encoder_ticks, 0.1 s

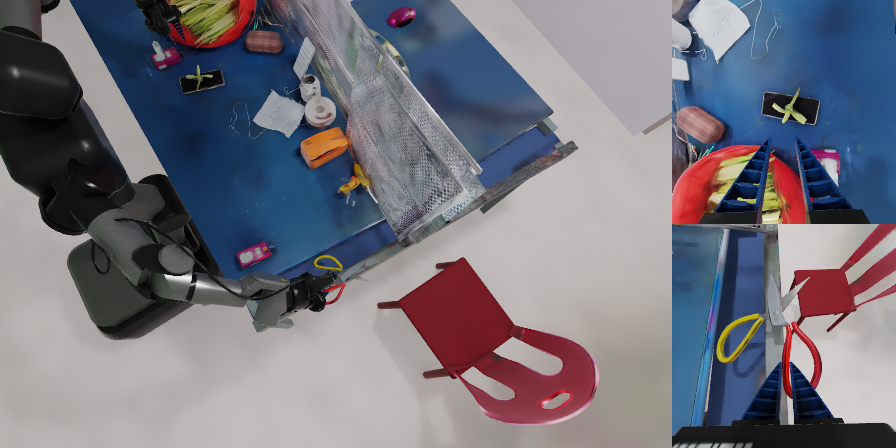R joints -33 -87 66 -47 34 -32 36, 370 -672 105, 49 -10 -86, -8 -99 7, 11. L joints -56 85 -44 -88 -71 -79 -8, 403 335 255, 10 -33 -94, -98 11 -14, 31. Camera 333 -798 1320, 15 24 -96, 84 -54 0
1670,1060,2801,1516,2431,1686,2456,11,1415,3018,1552,1049,1236,1151,1960,31

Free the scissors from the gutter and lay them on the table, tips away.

1674,997,2782,1473,2400,1636,2469,0,1415,3018,1552,1049,1236,1151,1960,32
